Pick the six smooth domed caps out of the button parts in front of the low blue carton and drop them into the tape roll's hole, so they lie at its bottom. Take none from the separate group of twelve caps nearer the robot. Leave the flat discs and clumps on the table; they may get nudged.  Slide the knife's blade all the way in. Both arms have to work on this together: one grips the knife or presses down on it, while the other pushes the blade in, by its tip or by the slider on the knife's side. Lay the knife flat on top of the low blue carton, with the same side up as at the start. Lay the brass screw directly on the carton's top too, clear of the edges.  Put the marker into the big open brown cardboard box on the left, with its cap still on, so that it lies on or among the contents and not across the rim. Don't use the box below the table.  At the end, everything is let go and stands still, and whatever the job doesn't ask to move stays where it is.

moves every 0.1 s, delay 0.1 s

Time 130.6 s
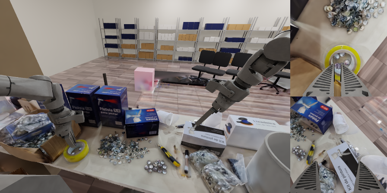C531 R578607371477594526576500565119e631530284 L400647359500600499539499408019e390509294 E500530

L497500500
L498499500
hold
L498500500
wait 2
L499499500500500500514
L499499501501500500509
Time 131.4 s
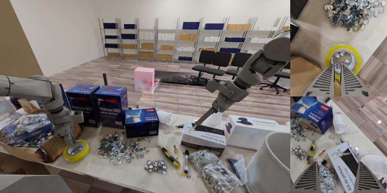C531 R578607371477594526576500565119e631530284 L399647359500600499539499408021e390509293 E500530

hold
hold
hold
hold
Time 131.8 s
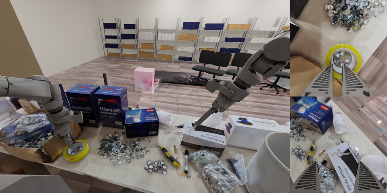C531 R578607371477594526576500565119e631530284 L399647359500600499539499408028e390509293 E500530

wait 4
L510498501
L521495503
L532493504500500500495
L536493504500501500495
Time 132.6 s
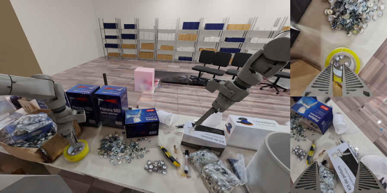C531 R578607371477594526576500565119e631530284 L404645360499600500539501408027e391508294 E500530

L535494503500502500492
L535498501502503500492
L537502500503504501492
L538503498503505501493
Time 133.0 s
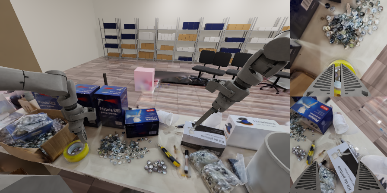C531 R578607371477594526576500565119e631530284 L419643363499600505535505406014e394507298 E500530

L538503498503506501494
L538503498503506500495
L538504498503505500495
L538504497503505501500
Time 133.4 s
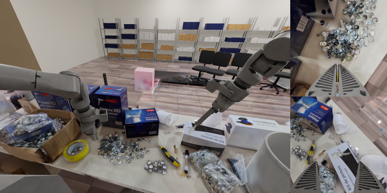C531 R578607371477594526576500565119e631530284 L434643365498599512527512405000e397508302 E500530

L538505496502506501500
L538505496502506501500
L538505497503506501500
L538505496503506501500
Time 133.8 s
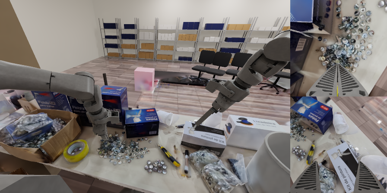C531 R578607371477594526576500565119e631530284 L447643366498598518520518404000e401510307 E500530

L537505496503506501500
L537506496503506501500
L538506495502506501500
L538506495502506501500
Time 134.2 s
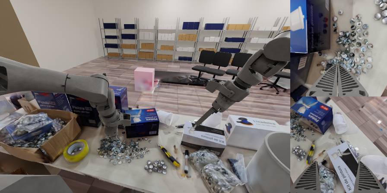C531 R578607371477594526576500565119e631530284 L464644368499597525511525404000e409514314 E500530

L537505496503506501500
L537506496503506501500
L537506495503506501500e531502516
L537505495502505501500e534499516
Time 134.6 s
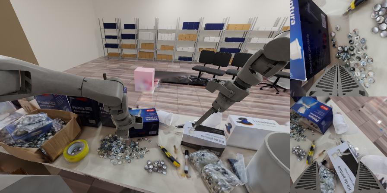C531 R578607371477594526576500565119e631530284 L478646368499595530503530405000e418518320 E500530

L541499503504506501500
L539501502504506501500
L523505495501504501500
L517507500e523492506
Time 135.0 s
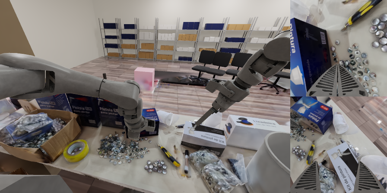C531 R578607371477594526576500565119e631530284 L491645370501593536496536407000e428518324 E500530

L516507507500501501500e527488507
L522500513502502499500
L518502508501502499500
L513504505e519492503
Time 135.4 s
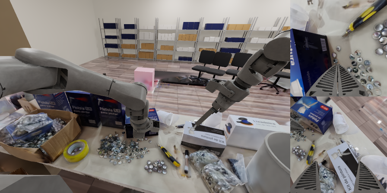C531 R578607371477594526576500565119e631530284 L497647373501593537494537407000e436516326 E500530

L508503502e517489502
L509499505
L506501505
L505503503
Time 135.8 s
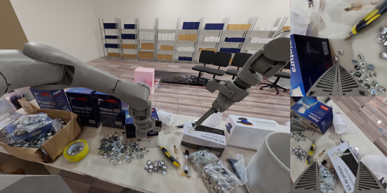C531 R578607371477594526576500565119e631530284 L500648375502593538494538408000e441513327 E500530

L505503504e513493501
L505503504e514492501
L508500506
L505501502
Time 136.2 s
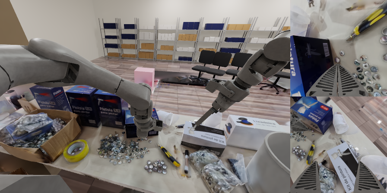C531 R578607371477594526576500565119e631530284 L501649378502593538494538408000e444512327 E500530

L502502498
L501501498
L501501498
L501501498
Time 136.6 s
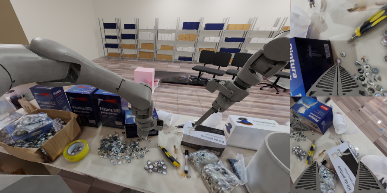C531 R578607371477594526576500565119e631530284 L502649378502593537494537407000e446512327 E500530

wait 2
L502508505
L504516510501500500500
L505518511
L504517509
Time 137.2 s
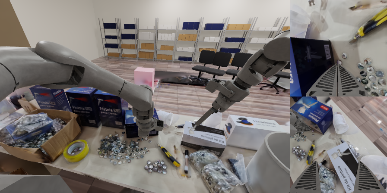C531 R578607371477594526576500565119e631530284 L503653380502593538494538408000e448514327 E500530

L503512505
L502508501
L501505500
L500503501
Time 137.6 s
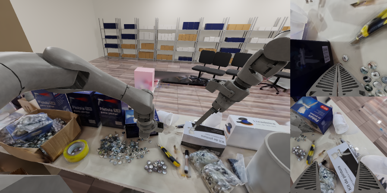C531 R578607371477594526576500565119e631530284 L503657382502593538494538408000e450517328 E500530

L500503501
L500503501
L500503501
L500503501
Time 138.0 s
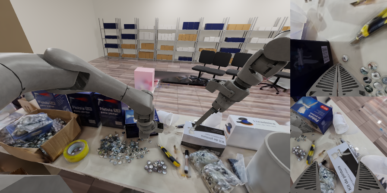C531 R578607371477594526576500565119e631530284 L503658382502593538494538408000e450518328 E500530

L500503500
L500503500
L501503492
L501503485
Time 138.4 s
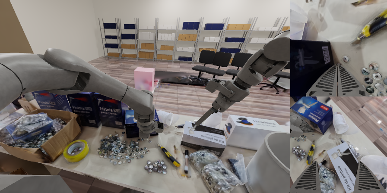C531 R578607371477594526576500565119e631530284 L504658383502592539494539408000e450518328 E500530

L502503478
L502503478
L504503479
L505503480
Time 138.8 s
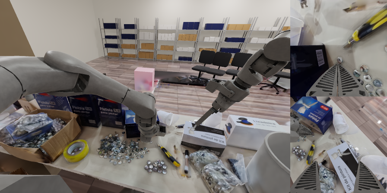C531 R578607371477594526576500565119e631530284 L507658375502592539494539408000e450519328 E500530

L507503481e510500500
L510503482e513499500
L508503487
L507503488
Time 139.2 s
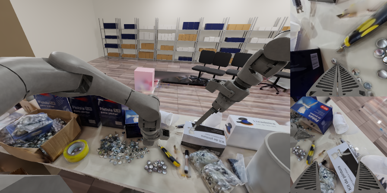C531 R578607371477594526576500565119e631530284 L509658371502592539494539408000e452520328 E500530

L507503488
L506503489e511497499
L502498492e509490499
L501492494
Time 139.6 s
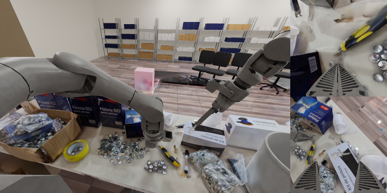C531 R578607371477594526576500565119e631530284 L512658368502592539494539408000e455519328 E500530

L500493497495500501529
L499496500492500501529
L500496506488501501517
L500496505484501501500
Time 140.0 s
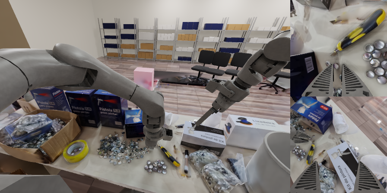C531 R578607371477594526576500565119e631530284 L511657365501596528493528404026e457515327 E500530

L501494508484500501500
L501495507485500501500
L502496507489500501500
L503497505492500501500
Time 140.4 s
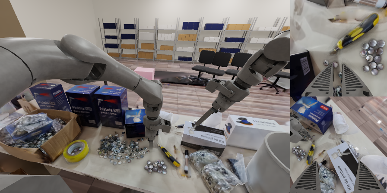C531 R578607371477594526576500565119e631530284 L511656366499600505493505400027e464511326 E500530

L502499503496501500500
L501501502
hold
L499501501
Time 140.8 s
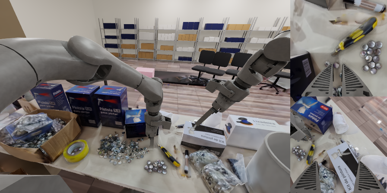C531 R578607371477594526576500565119e631530284 L512655367499600499493499400027e468512325 E500530

L499501501
hold
hold
hold
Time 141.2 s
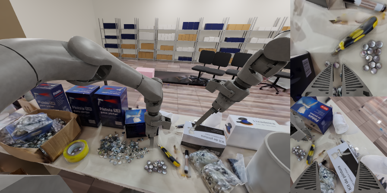C531 R578607371477594526576500565119e631530284 L512655367499600499493499400027e468512325 E500530

Le512492496
Le524486491
L506495505e531483487
L504496505e534486484
L504496507e537488481
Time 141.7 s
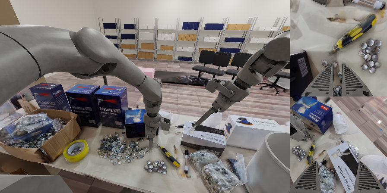C531 R578607371477594526576500565119e631530284 L510657365499600497493497400027e475509322 E500530

L504494510503500499500
L502494512503499499500
L497498508
L497499506
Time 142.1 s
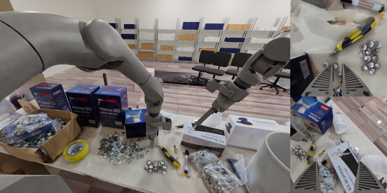C531 R578607371477594526576500565119e631530284 L512656366499600499492499400027e481506319 E500530

L499499504
L498500502
hold
hold
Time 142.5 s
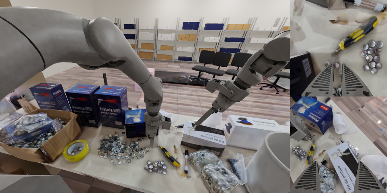C531 R578607371477594526576500565119e631530284 L511655367499600500493500400027e483506318 E500530

hold
hold
L500500500500496500500
L500500500500492500500
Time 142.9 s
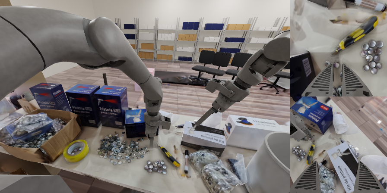C531 R578607371477594526576500565119e631530284 L512655367500600499495499400027e483506318 E500530

L499501500500486501500
L498502499500482501500e490508507
L497503499500480501500e487509509
L491504499499479501500
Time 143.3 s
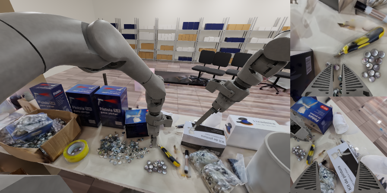C531 R578607371477594526576500565119e631530284 L513655367500600501514501401027e482507319 E500530

L494504498499479501500
L496503499499480501500
L496503499499481501500
L496503499499481500500e489511507
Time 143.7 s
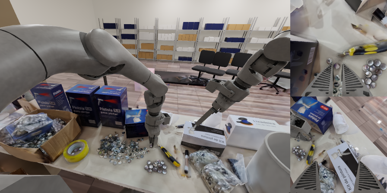C531 R578607371477594526576500565119e631530284 L513655368500600500542500409027e480510321 E500530

L496502498499485500500e488509507
L493504497499489501500
L496503497499495501500
L497502497
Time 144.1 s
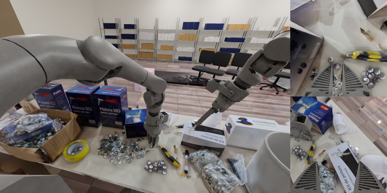C531 R578607371477594526576500565119e631530284 L512656368500600500558500419027e477513322 E500530

L498503497
L499506497
L499507497
L498507498
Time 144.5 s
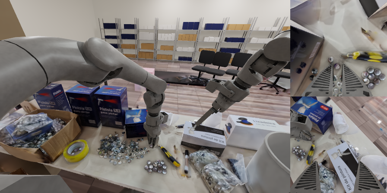C531 R578607371477594526576500565119e631530284 L512657368500600500559500419027e477514322 E500530

L497505499e495506503
L498504499e494505503
L494505498
L495504499
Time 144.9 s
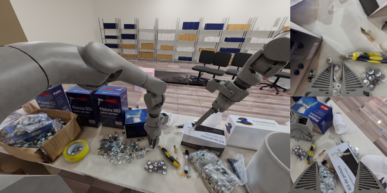C531 R578607371477594526576500565119e631530284 L513658367500600500559500419027e476515323 E500530

L496503500
L496502500
L497502499
L497502500
L497502500
L498501499
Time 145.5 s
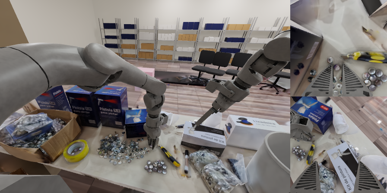C531 R578607371477594526576500565119e631530284 L512659368500600500559500419027e476516323 E500530

L498501499
L498501499
L498501499
L498501499
L498501499
L498501499
L498501499
L498501499
hold
L498501499500500500495
L499501499500500500495
L499500499499500500492
L499500499499500500492
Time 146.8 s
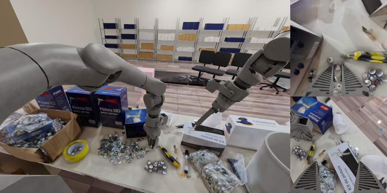C531 R578607371477594526576500565119e631530284 L512659367500600499559500419021e476516323 E500530

L499500500500500500492
L500500500500500500492
L500500500500500500495
L500500500500500500495
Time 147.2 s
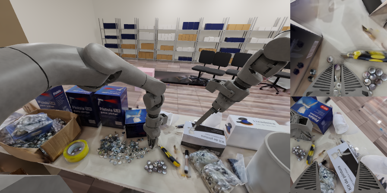C531 R578607371477594526576500565119e631530284 L512659367500600499558499419019e476516323 E500530

L500500500500500500506
hold
hold
hold
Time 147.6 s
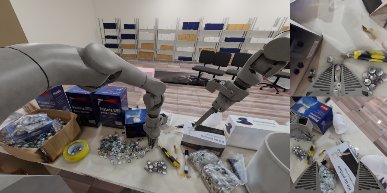C531 R578607371477594526576500565119e631530284 L512659367500600499558499419019e475514323 E500530

L500488500
L499477500
L483468500
L467465498
L462474500
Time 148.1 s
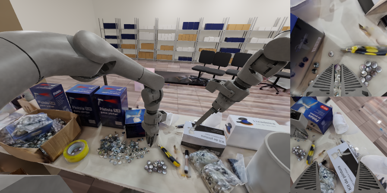C531 R578607371477594526576500565119e631530284 L507650365499600498558499418019e470508324 E500530

L465484501501500499500
L464490500501502499500
L478493502
L479496501
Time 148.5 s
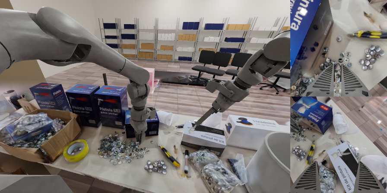C531 R578607371477594526576500565119e631530284 L492644364499600499556499417019e455498324 E500530

L471498499501502500500
L464498498500503500500
L479498500
L479498500501501499500
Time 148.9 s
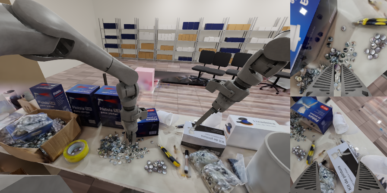C531 R578607371477594526576500565119e631530284 L480644362499600498554499416019e446495323 E500530

L472498499501502499500
L466498498500502499500
L479497500
L479497500501502499500
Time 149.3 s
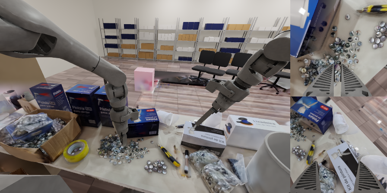C531 R578607371477594526576500565119e631530284 L470644360499600498552499414019e438494322 E500530

L471498499501503499500
L466498497500502499500
L481498500e489493494
L481498501501502499500e489493494
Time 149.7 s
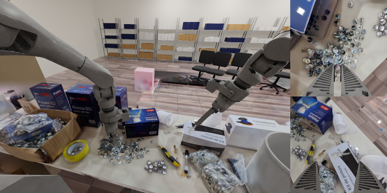C531 R578607371477594526576500565119e631530284 L458644359499600498549499413019e430491319 E500530

L474497500501503499500
L467497498501503499500
L480497500
L481497500501501499500
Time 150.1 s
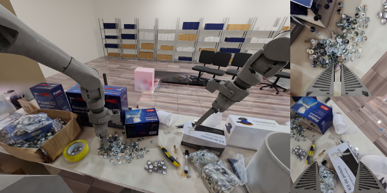C531 R578607371477594526576500565119e631530284 L446644357499600499546499411019e424489316 E500530

L472498499500503500500
L467498498
L481497501501501499500
L481497501501502499500
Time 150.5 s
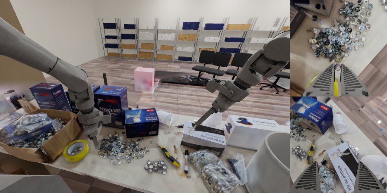C531 R578607371477594526576500565119e631530284 L435644355498600498544499410019e418488313 E500530

L472499499501503499500
L467499498501503499500e472504483
L481498501e476506486
L482501498
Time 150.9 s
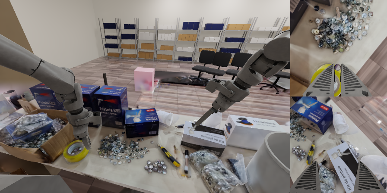C531 R578607371477594526576500565119e631530284 L423644354499600499540500408019e411489308 E500530

L478503498
L479502500
L484501502e482509489
L487501502e481511488
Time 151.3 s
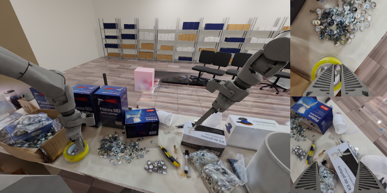C531 R578607371477594526576500565119e631530284 L416645353499600499539500408019e406490305 E500530

L490503497
L492502498
L492502500
L492501501e489509493
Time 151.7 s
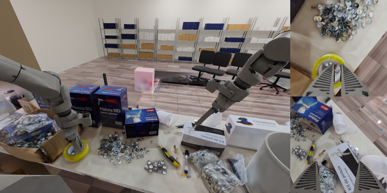C531 R578607371477594526576500565119e631530284 L412646352499600499540500408019e401493301 E500530

L493501502e487510491
L492504496
L493503497
L494501499
